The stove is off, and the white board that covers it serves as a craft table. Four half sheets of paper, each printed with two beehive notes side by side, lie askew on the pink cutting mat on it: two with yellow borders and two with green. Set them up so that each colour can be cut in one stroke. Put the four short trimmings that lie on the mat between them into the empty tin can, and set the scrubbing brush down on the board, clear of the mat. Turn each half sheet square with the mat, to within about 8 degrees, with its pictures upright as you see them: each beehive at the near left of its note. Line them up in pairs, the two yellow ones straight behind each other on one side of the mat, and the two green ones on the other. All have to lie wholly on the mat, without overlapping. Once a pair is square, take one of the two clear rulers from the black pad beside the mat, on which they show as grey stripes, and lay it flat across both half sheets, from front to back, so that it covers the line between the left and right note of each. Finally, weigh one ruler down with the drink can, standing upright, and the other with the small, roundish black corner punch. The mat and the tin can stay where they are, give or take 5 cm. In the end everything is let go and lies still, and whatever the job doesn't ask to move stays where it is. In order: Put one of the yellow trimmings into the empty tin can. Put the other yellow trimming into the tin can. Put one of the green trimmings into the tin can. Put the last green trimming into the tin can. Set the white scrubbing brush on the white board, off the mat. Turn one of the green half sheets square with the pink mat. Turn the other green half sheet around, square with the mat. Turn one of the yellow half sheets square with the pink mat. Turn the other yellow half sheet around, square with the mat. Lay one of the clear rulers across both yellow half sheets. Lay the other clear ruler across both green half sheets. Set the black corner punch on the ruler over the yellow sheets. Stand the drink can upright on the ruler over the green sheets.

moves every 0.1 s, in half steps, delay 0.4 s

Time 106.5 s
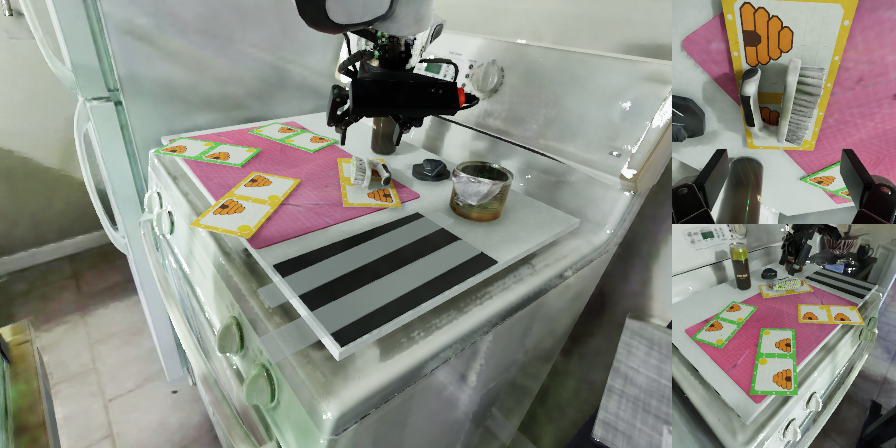C533 R516558402496590544600499510088e428464307

R497554503
R493532504
R493514504
R490502503504502499460
R490498503504502499460
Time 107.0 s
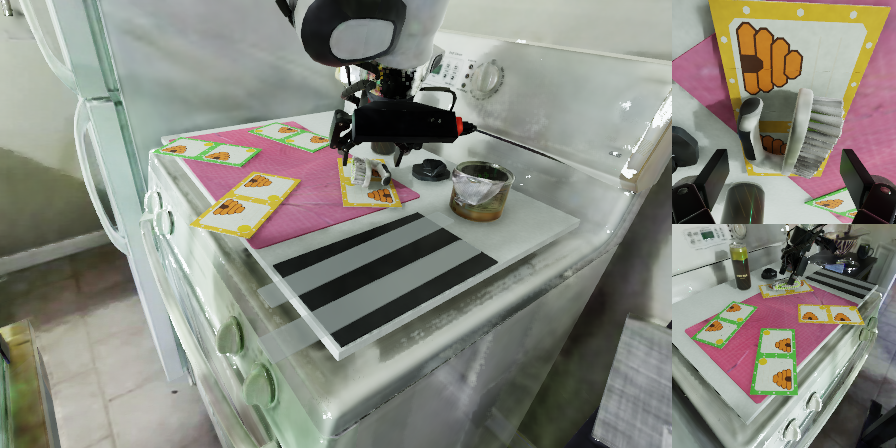C533 R517569402496590543600500510088e431466309

R490498503504502501460
R488500501504500501460
R490500501504500501460
R489500499502500499460
R489500499502500499460
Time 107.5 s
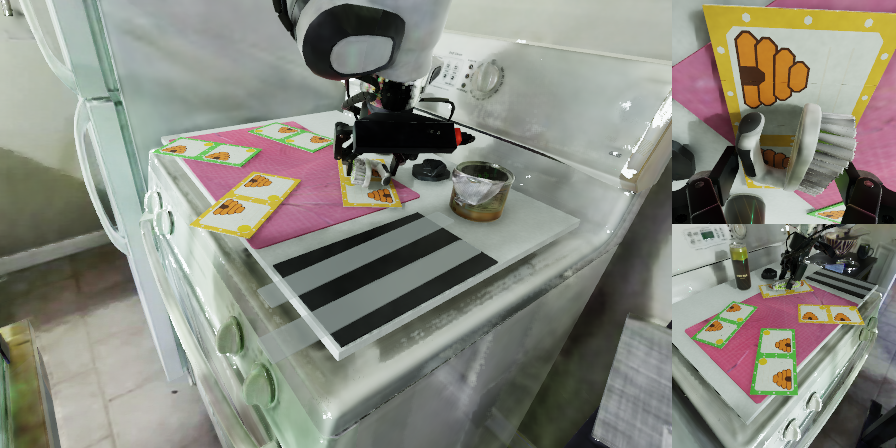C533 R518571403496590543600500510066e433467310

R489500499
R491500498
R495500497
hold
hold
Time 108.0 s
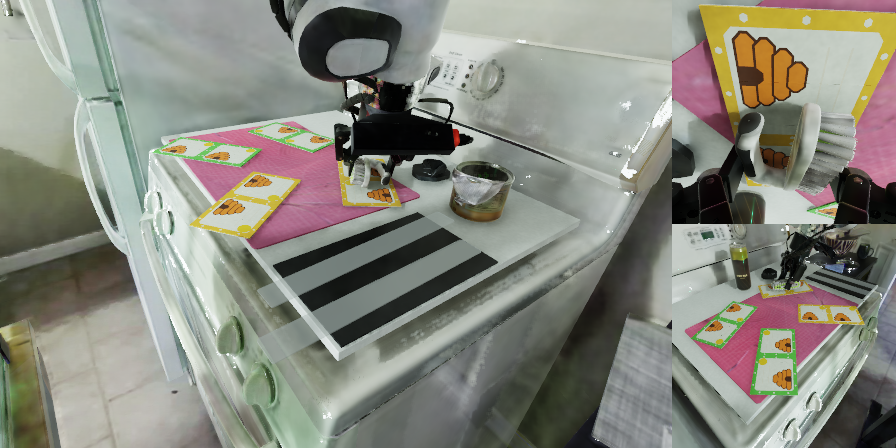C533 R517571403496589545600499509066e432467309

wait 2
R497464505500504500490
R491430511500508500490
R454428551500534500490
R420436583499560502490
R427460571496552501490
R421478579496556499490
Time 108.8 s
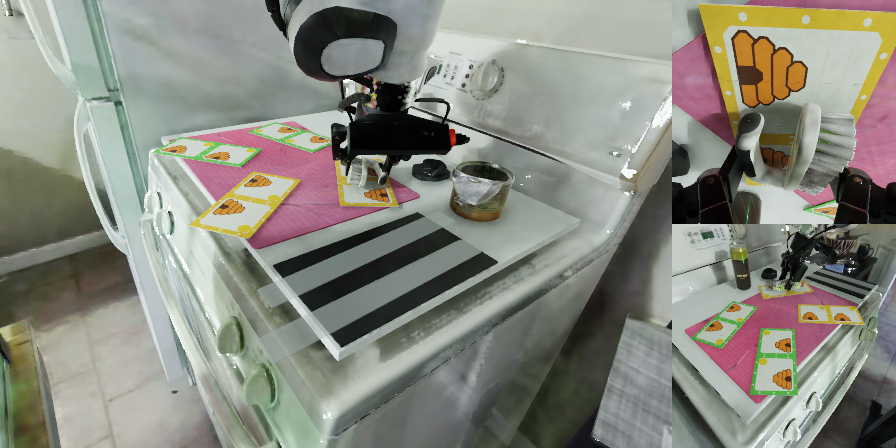C533 R516569403497589545600499509066e430466309

R452488551498546499490
R458490558498554499490
R470490548498548499490
R470488571497552497490
R480488568499546496490
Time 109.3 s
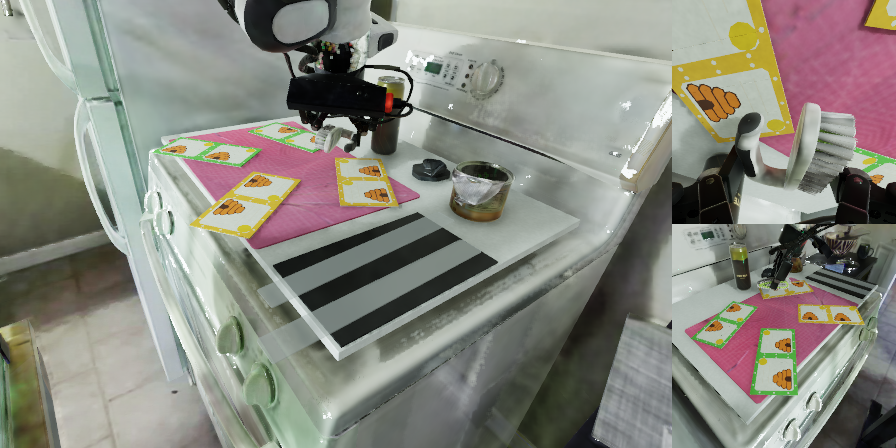C533 R501562419508589544598501480066e422463310

R480488591501552496490
R495492585501544498490
R509496620501552498490
R521500652501560498490
R557506671499564496490
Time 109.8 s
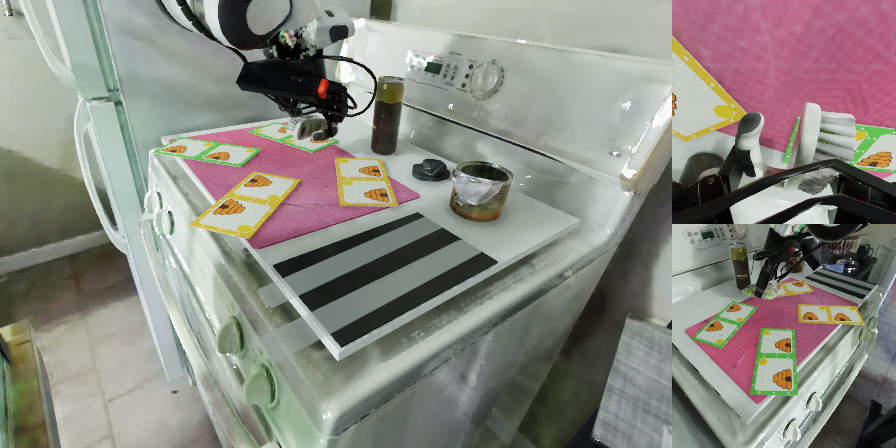C533 R491561429520590538588500453066e418464315

R589512681497564497490
R635520659496554495490
R668524635498544492490
R659518611501530489490
R634502597505520488490
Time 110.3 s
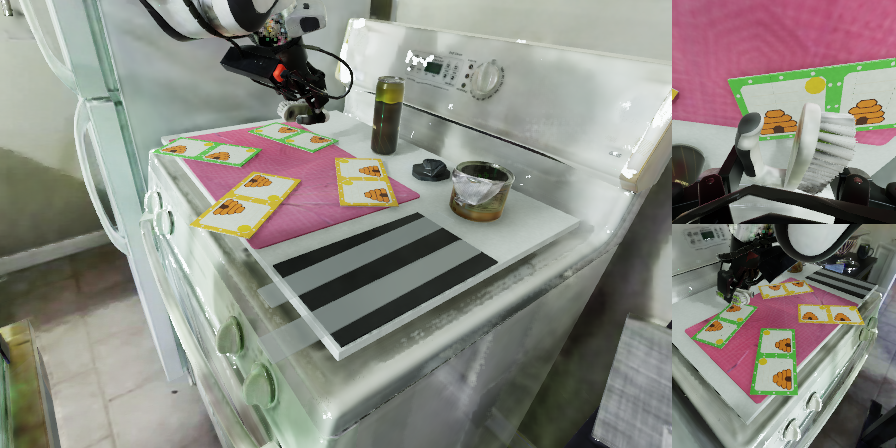C533 R489560451530590531569502427066e420472328

R590500574507512490490
R552524545503510495490
R532536524501508496490
R525532514499508498490
R524522510501508498490
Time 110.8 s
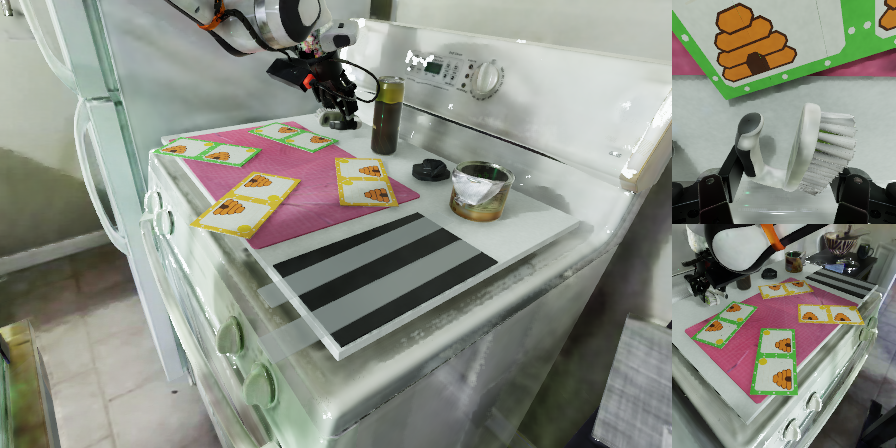C533 R509568466536590524556500417066e428492346

R524512510501508498490
R523514508501506498490
R523512508501506498490
R523512508501506498490
R523512508501506498490
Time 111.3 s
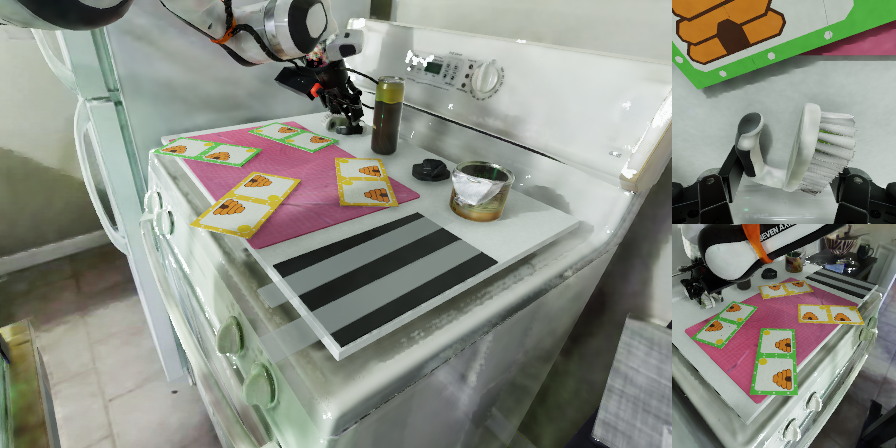C533 R510572469536590524556500417066e431499349

R523512508501506498490
R523512508501506498490
R521512507501506498490
R518512505
R513512502
R513512501
R513512501
R511512501
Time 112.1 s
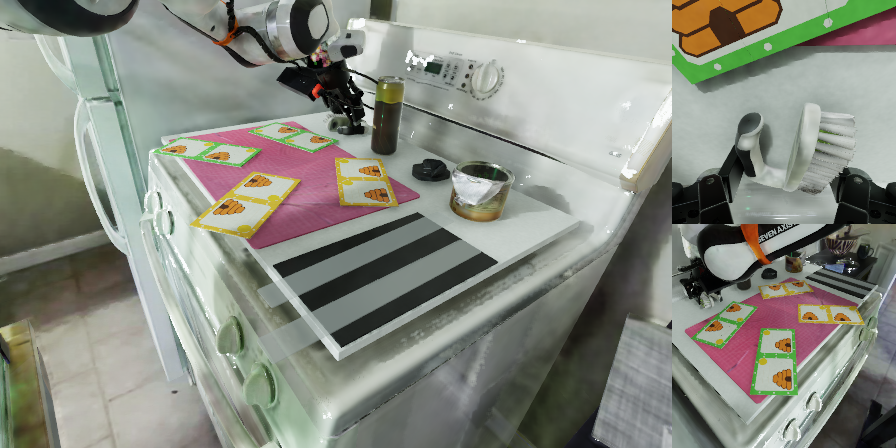C533 R511572469536590525555501416066e431500350

R511512501498504499521
R510512499498504499522
R510468499498504499521
R510418499499502498515
R479386485496512501461
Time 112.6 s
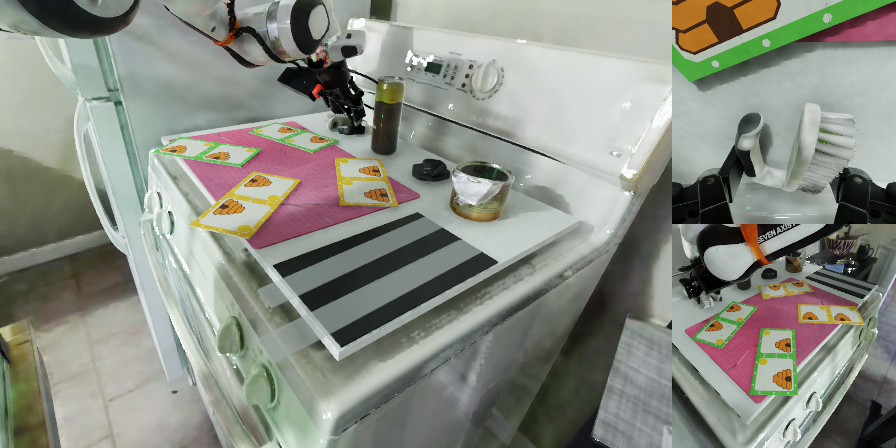C533 R511572470536590525555501416066e431500350

R446378465492522509460
R395406437488538518460
R356434416486550523466
R334466398485558529476
R323486382484562532485
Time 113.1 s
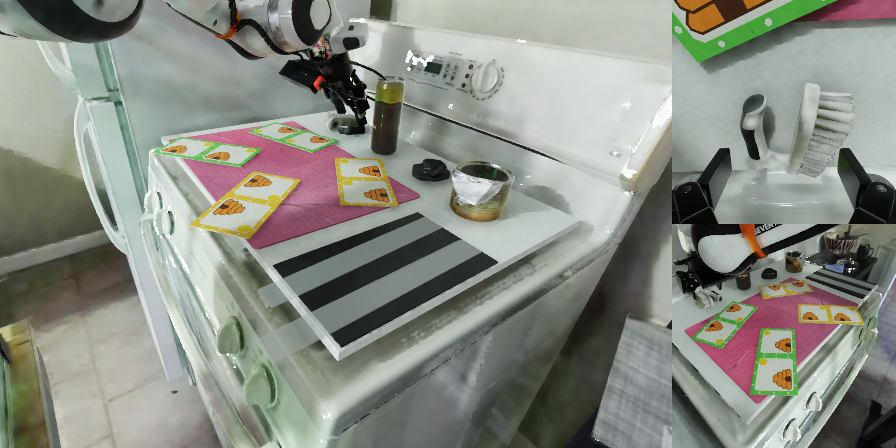C533 R511565469537590522551500414075e430499349

R324504373487562535494
R327514368489562534500
R329522366493562535500
R328528364495562535500
R341536373499556532500
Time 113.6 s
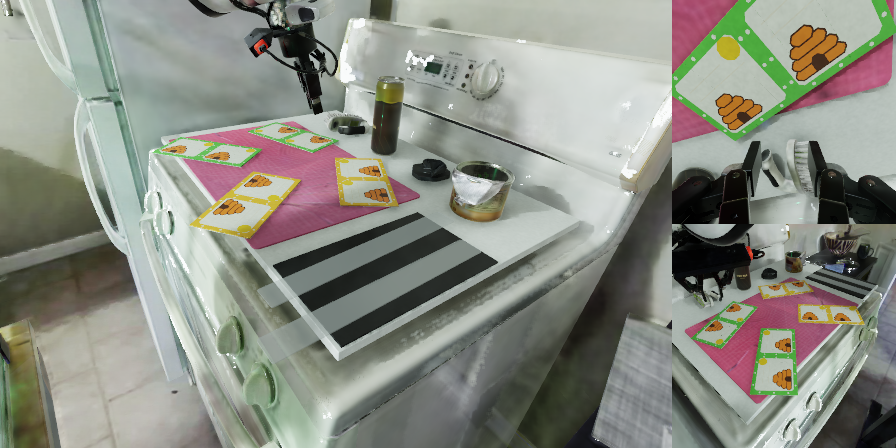C533 R484561458525597504519499402041e421486345

R356542383501550527500
R401526414503532518500
R437508439503518510500
R462492461504510505500
R474484474505506503500
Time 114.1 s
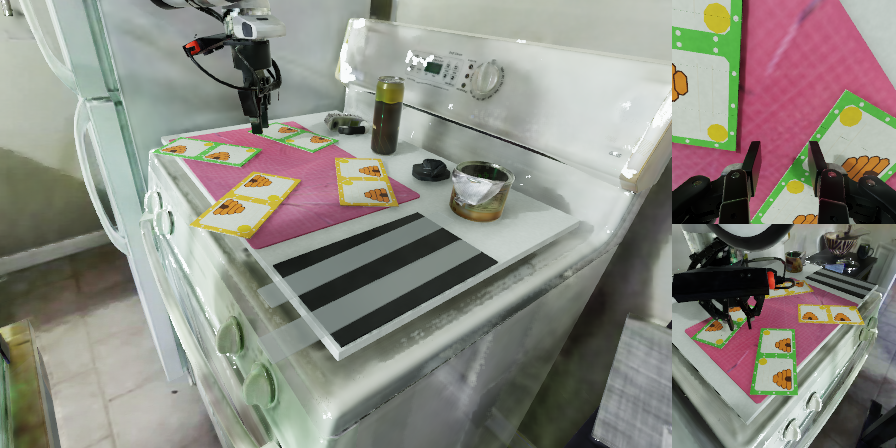C533 R457570441504600495483496401041e414475336

R478482481505504503500
R479482485
R482484487
R487490489
R492496494
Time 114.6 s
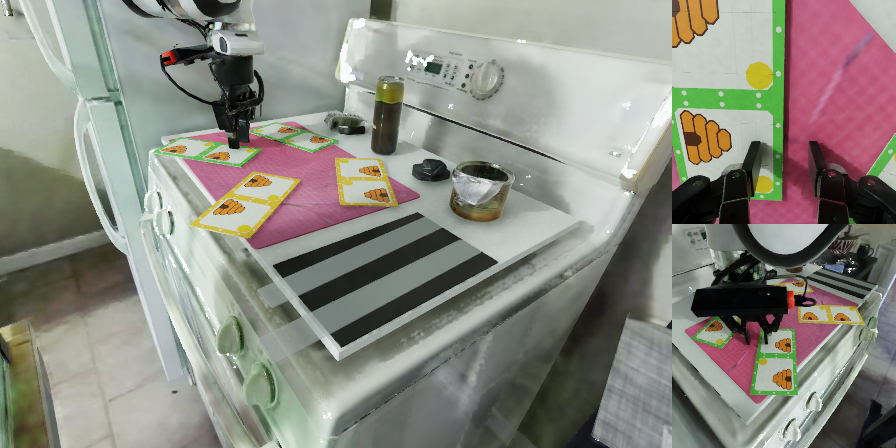C533 R452573435500600495476495403041e411470330

hold
R501504502
R503504503
R504504505
R504502505
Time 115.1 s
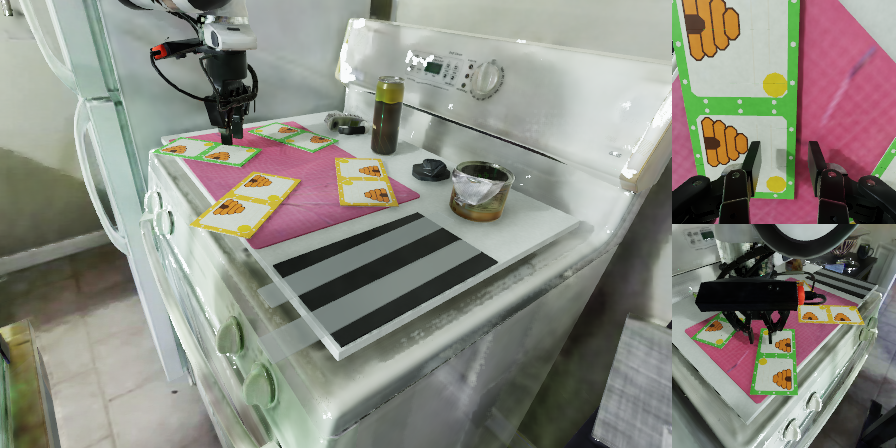C533 R449570433499600497475497403041e410467327

R504502505
R504502505
R504502505
R504502505
R504502505
R504502505
R504500505
R504500505
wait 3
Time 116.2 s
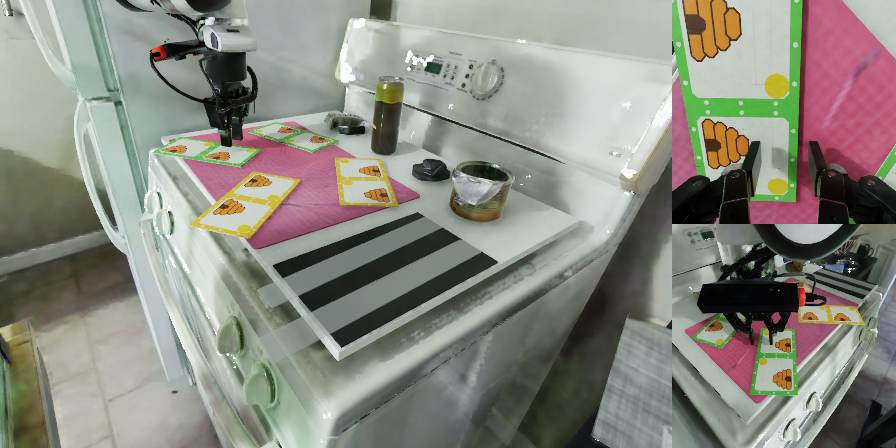C533 R449571433499600497475497403041e410468327

hold
hold
hold
R499508498
R500518500
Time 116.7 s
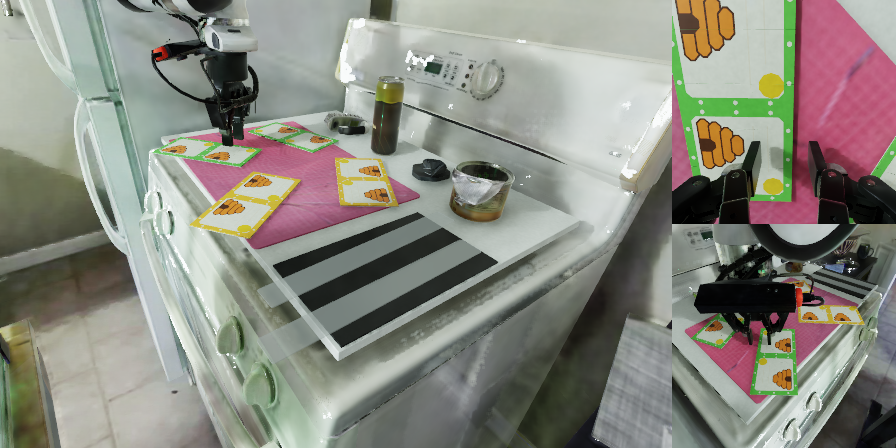C533 R449571434499600497475497403041e410468328

R500526500
R500532500
R499530496498500501500
R497528490
R497526488496500501481
R496524485496500501481
R505526476494508500484
R515530466494516500493
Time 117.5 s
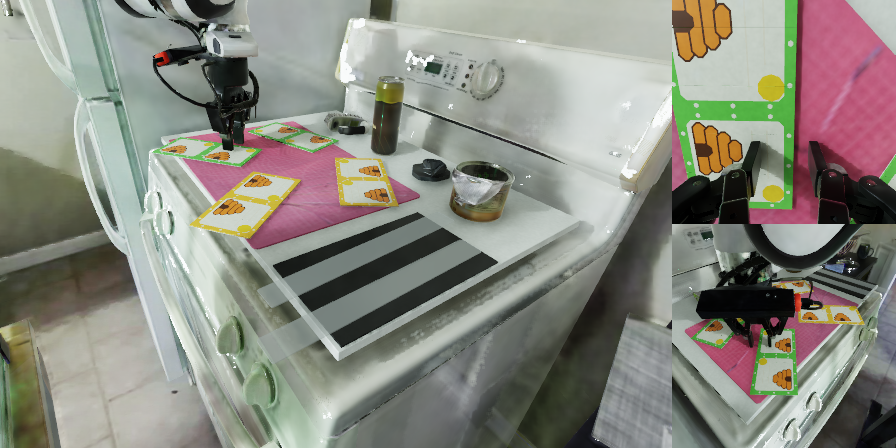C533 R449573434499600496475496403042e411469329

R520532459494528500500
R522530452494538500500
R523530441494552500500
R524532433492564500500
R520532424492570500500
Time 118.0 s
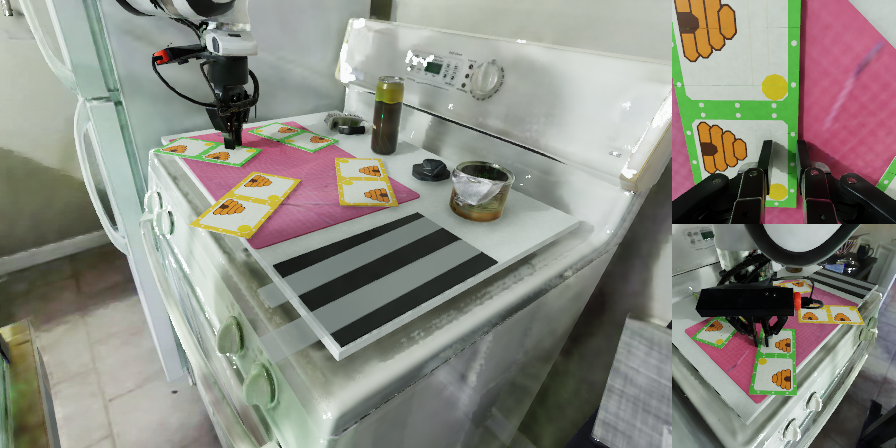C533 R450573433498600495469495405022e411468329

R515532421492572500500
R506532419494572500500
R498532420494570500500
R493532431494550500500
R489532441494530500500
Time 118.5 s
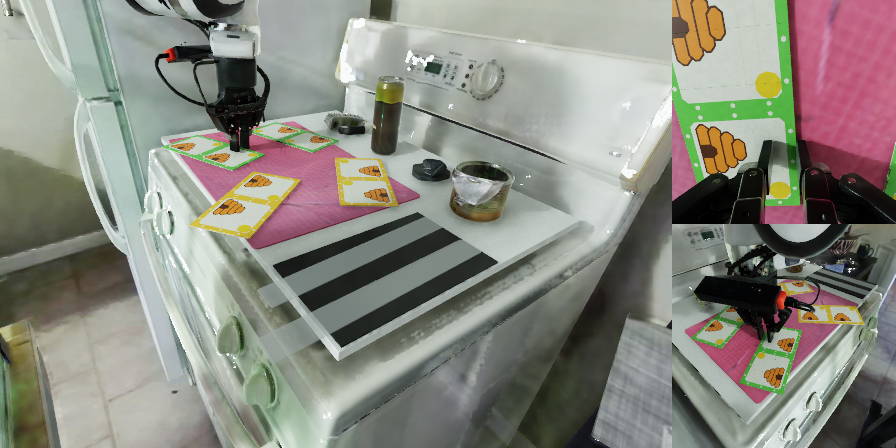C533 R454573429496600495436494423022e411467327

R488532451494514500500
R488532458494506502500
R487530460494504502500
R487530460494502502500
R487530460494502502500
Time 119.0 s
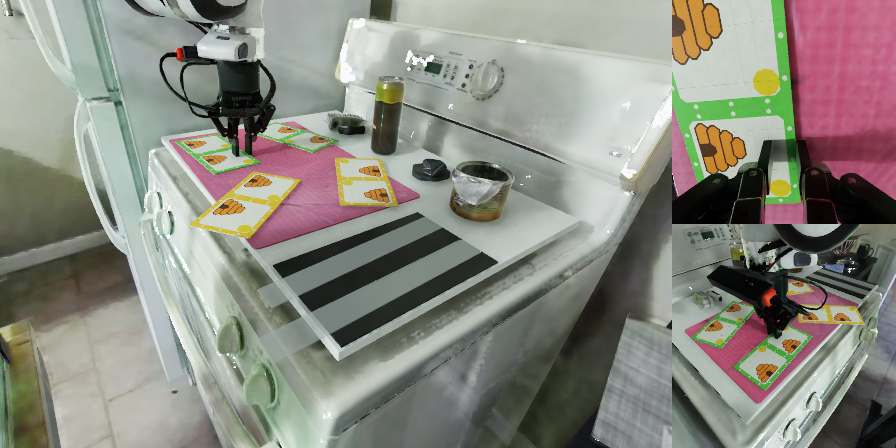C533 R456573424495600496417494445022e411465323

R487530460494502502500
R485532463494506502500
R484532465494508500500
R481532455494516500500
R477532448494522500500
R477532450494518502500
R478532452494510502500
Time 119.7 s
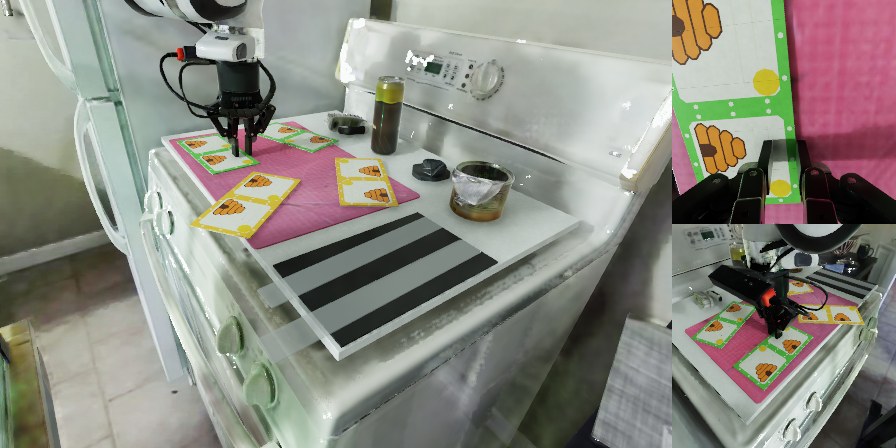C533 R456573424495600496416494447022e410465323

R479532456494504502500
R480532458494502502500
R480532460494502502500
R480532460494502502500
R480532460494502502500
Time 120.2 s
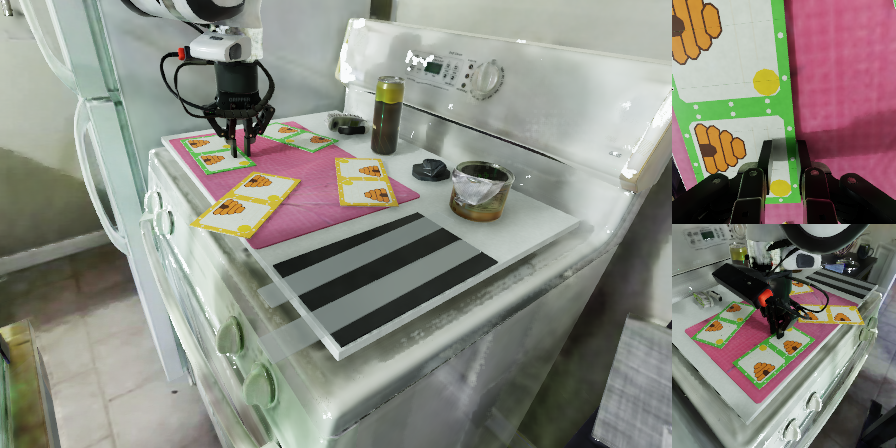C533 R456573422495600497411494454022e410464322

R480532460494502502500
R489520476496500501500
R497510490498500499500
R498498494499500498500
R502488499
R502472499
R499456498
R529452527501478496519
R558452558502456493519
R589470585502436491516
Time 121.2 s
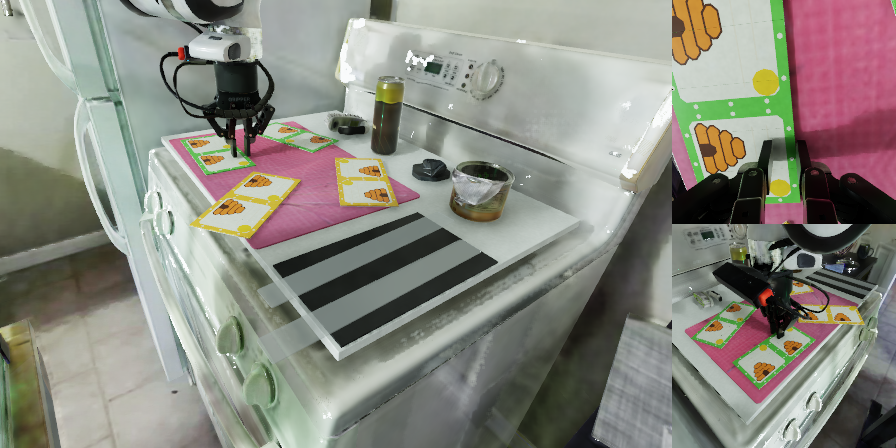C533 R456572423496600498411495455022e410464322

R610494602502428491507
R606532595500434492500
R592560588498442494500
R557554561497460497500
R529534537498476499500
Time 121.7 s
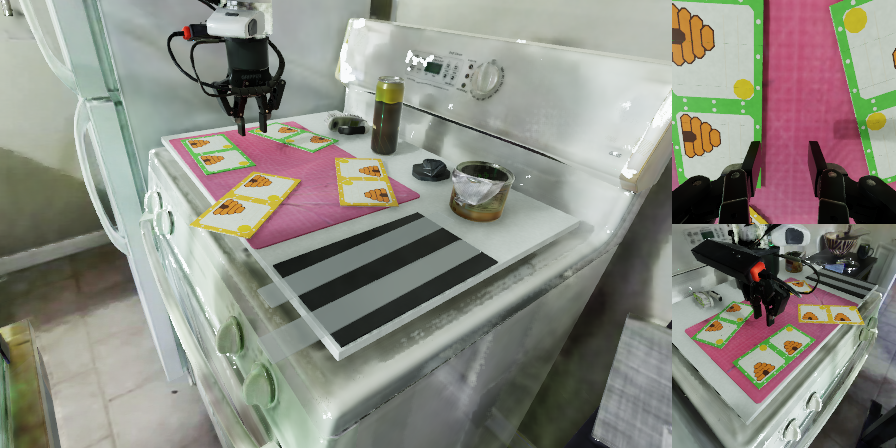C533 R465563433499600502424501435041e412468327

R512510520498486501500
R505492509501492502500
R502488501501494502500
R501490498
R501494496
